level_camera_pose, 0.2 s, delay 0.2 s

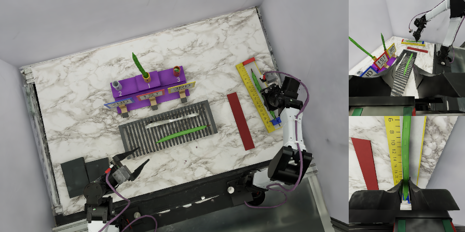R 413 1291 210, -14 92 36, 90 -3 43, 17. L -116 1044 -23, 79 0 62, 62 0 -79, 49. Camera 1342, 0 99 11, 100 0 0
R603823303486592536590497543017 L471761244579500562562500421049

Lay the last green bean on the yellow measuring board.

R604820308486588546590491543000 L471761244579500562562500421050
